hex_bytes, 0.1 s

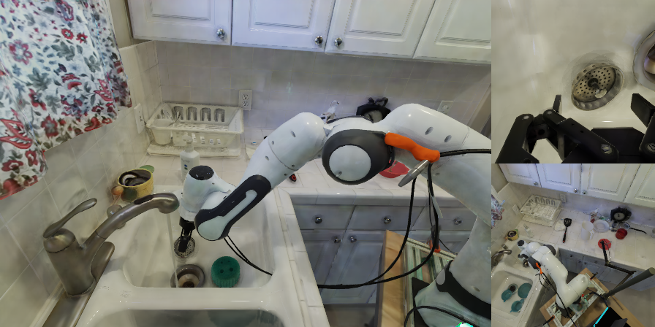R -179 711 609, -23 97 11, -2 11 -99, 88. Camera 569, 3 51 86, 100 -6 0

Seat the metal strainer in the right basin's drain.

83B80481F8517E27CB000
